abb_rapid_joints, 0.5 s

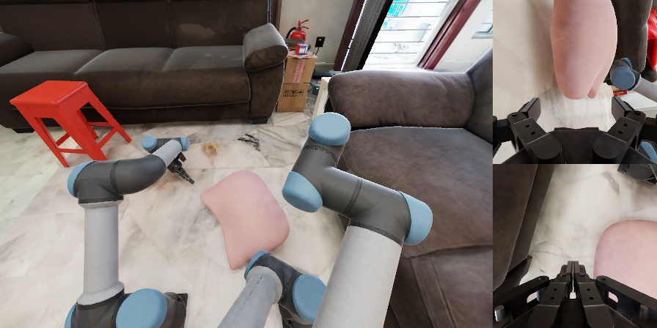R joints -215 -132 114 -86 -93 121, 268 -294 413, 17 -20 -96, -37 89 -25, 1. L joints -179 -37 63 -49 -136 88, 573 213 110, -63 -73 -27, -37 -3 93, 85. Camera -70 -55 914, 68 -4 -74, -7 -100 -1
T_ROB_R: MoveAbsJ [-215.2,-132.4,113.5,-86.0,-93.5,121.1], vmax, fine, tool0;
T_ROB_R: g_MoveTo 1.3;
T_ROB_L: MoveAbsJ [-179.0,-36.9,63.3,-49.2,-135.9,88.0], vmax, fine, tool0;
T_ROB_L: g_MoveTo 84.7;

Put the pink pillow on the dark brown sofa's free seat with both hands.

T_ROB_R: g_MoveTo 0.4;
T_ROB_L: MoveAbsJ [-180.8,-35.4,64.7,-47.1,-138.6,91.6], vmax, fine, tool0;
T_ROB_L: g_MoveTo 84.8;
